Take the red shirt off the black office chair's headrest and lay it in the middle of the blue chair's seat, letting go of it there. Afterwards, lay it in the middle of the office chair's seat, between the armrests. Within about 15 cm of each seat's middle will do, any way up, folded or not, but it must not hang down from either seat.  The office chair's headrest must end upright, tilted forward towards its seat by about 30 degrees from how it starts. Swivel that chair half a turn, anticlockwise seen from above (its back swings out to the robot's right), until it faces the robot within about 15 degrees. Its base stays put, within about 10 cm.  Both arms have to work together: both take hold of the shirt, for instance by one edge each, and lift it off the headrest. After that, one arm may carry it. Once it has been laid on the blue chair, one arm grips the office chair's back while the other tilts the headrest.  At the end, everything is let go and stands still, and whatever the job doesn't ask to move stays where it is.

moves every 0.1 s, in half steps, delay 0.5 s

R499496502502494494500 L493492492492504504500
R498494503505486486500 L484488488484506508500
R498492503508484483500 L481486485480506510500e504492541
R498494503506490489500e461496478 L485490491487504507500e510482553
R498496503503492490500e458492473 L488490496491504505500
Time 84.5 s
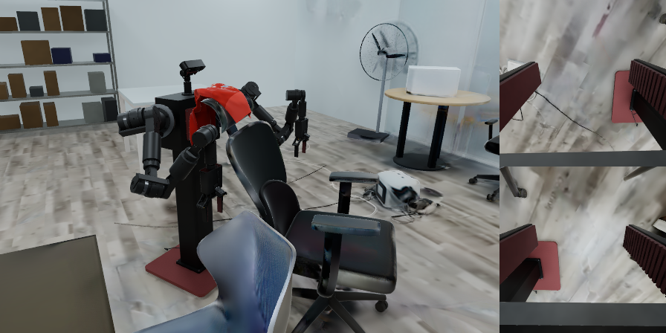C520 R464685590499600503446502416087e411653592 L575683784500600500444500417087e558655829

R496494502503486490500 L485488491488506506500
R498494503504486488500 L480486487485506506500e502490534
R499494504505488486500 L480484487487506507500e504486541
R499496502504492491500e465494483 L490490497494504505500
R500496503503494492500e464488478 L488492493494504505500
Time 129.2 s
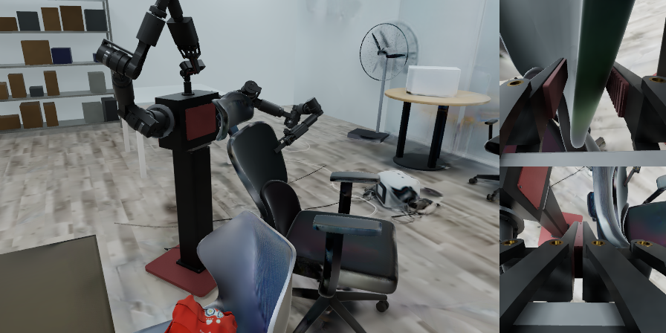C520 R448544646520587546591500460000e394534591 L530651711430541442453534582037e574626840

L477500480498492499490
L477502480498492499490
L479502481500492500490
L479502481500494500490
L479500481498494499490
L484500485498494499490
L484500485500494500490
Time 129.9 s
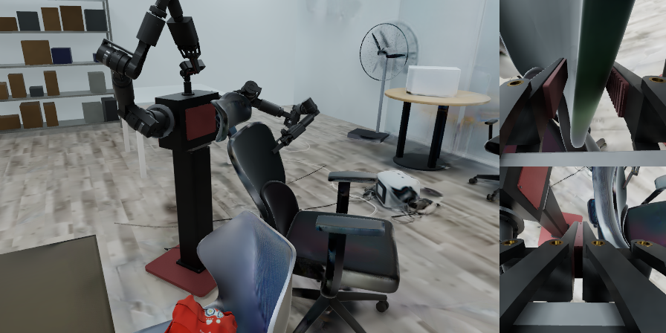C520 R448544646520586546591500459000e394534591 L527651708432541439449534579037e574626841

L482502481501494498490
L479502479500492500490
L480502480500492500490
L480502480500494500490
L480500480500494500490
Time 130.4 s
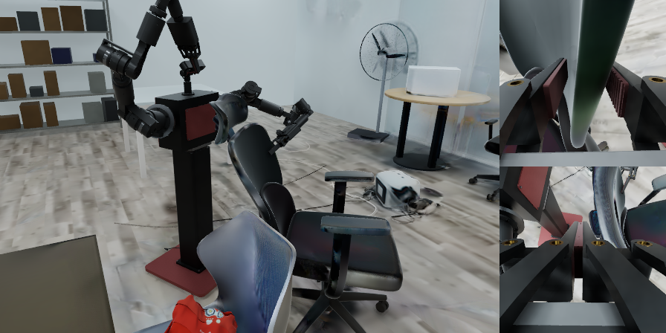C520 R448544646520586546591500459000e394534591 L522651703436541435444534576037e573626842

L481500478498492499490
L485502483498494499490
L485502483501494498490
L483500479501494498490
L483500477498494499490
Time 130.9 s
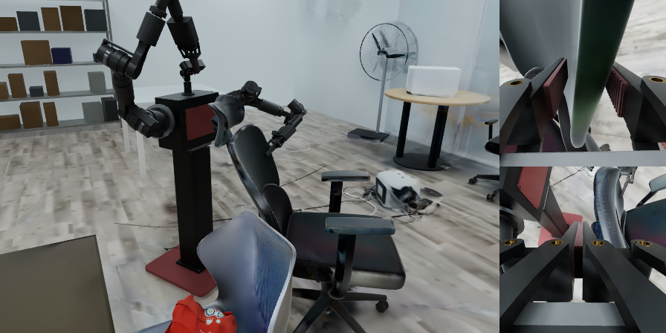C520 R448544646520586546591500459000e394534591 L518651698441541430439534572037e574625841

L483500477500492500490
L483500477500492500490
L483500477500494500490
L483500477500494500490
L485502483500494500490
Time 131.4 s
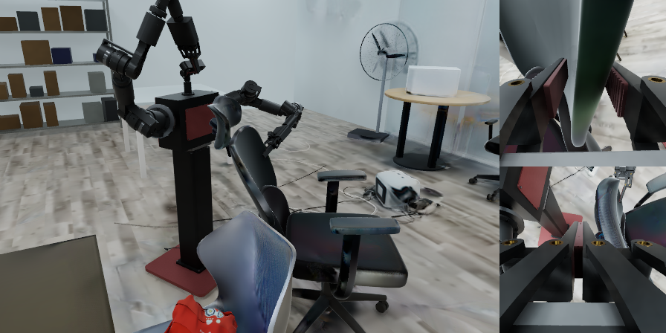C520 R448544646520586546591500459000e394534591 L514651692446541427435534567036e575623838

L486500482498494499490e497514485
L484500478498494499490e494522478
L482500474500494500490
L482500474500494500490
L482500474500492500490
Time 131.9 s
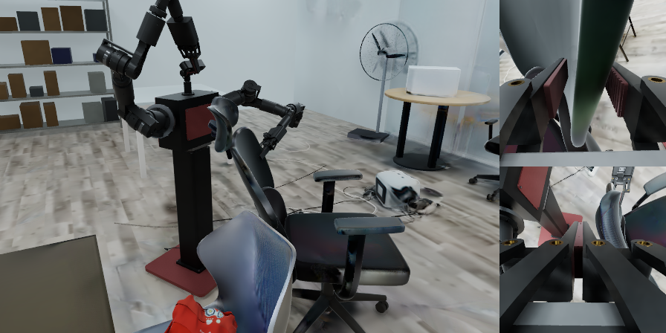C520 R448544646520586546591500459000e394534591 L510651686451541423430534563036e576621833

L484498475500492500490
L484498475499494502490
L485500481499494502490e481542478
L486500479500494500490e477546475
L485498476500494500490
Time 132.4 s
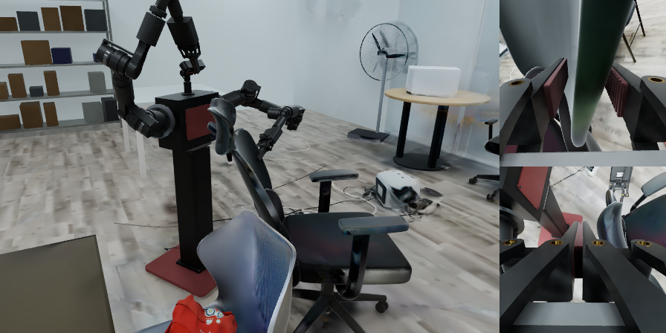C520 R448544646520586546591500459000e394534591 L506651680456541420426535558036e575625828

L484498472499494502490
L484500472499492502490
L485500473499492502490
L485500473500494500490
L485498473500494500490
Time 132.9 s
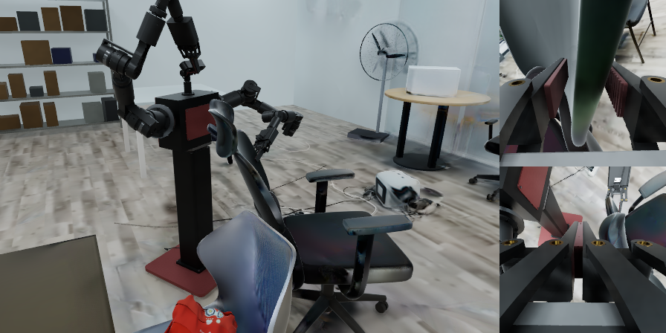C520 R448544646520586546591500459000e394534591 L504651674462541417423535553036e571634821

L486498479e475530471
L487500477499494502490e471532472
L487498475500492503490
L486498472500494500490
L486498472500494500490
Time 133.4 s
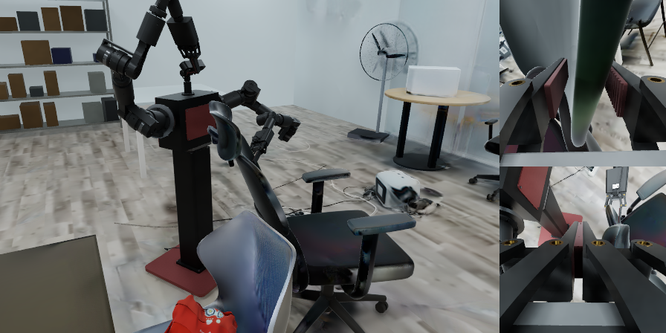C520 R448544646520586546591500459000e394534591 L501651668468541415419535547036e566641813

L486500472499492502490e467526467
L486500472499492502490e464528468
L486498472499494502490
L489498479502496501490
L490498477502494501490
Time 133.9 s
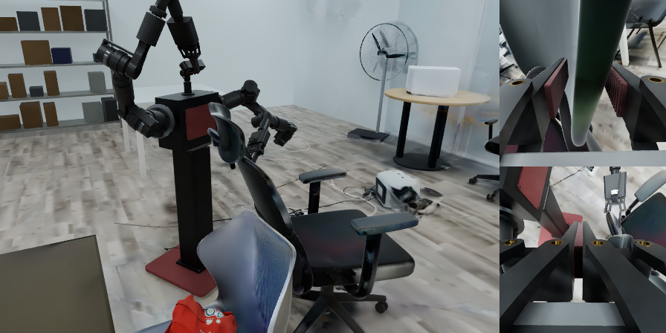C520 R448544646520586546591500459000e394534591 L499651661473541413416535542036e561647805

L491500473499494502490e471516472
L489500471499492502490
L492500471500492503490
L490498470499494502490
L490498470499494502490
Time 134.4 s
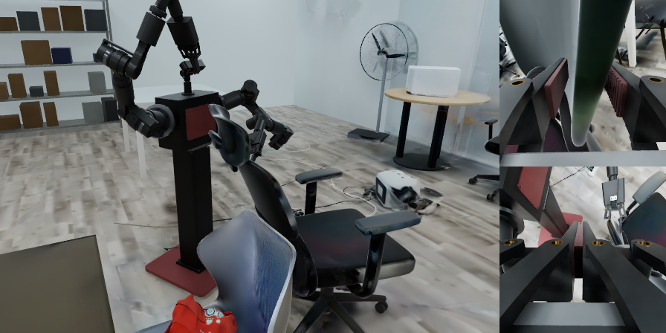C520 R448544646520586546591500459000e394534591 L497651655479541411414535537036e554651797

L492498471500492500490
L493500477500494500490
L493500477502494501490
L495498474502494501490
L495500471499492502490
